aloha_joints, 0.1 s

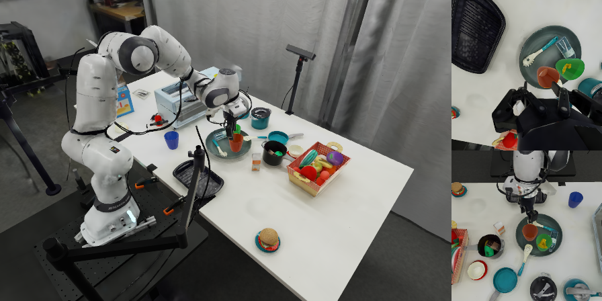R joints 14 21 -19 -121 12 148 47, 603 -52 147, 10 -1 -99, 87 49 9, 67. Camera -199 -748 977, 55 51 -66, 68 -73 0
[0.245, 0.367, -0.331, -2.117, 0.213, 2.576, 0.823, 0.76]

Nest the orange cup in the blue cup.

[0.211, 0.404, -0.308, -2.069, 0.249, 2.558, 0.783, 0.75]
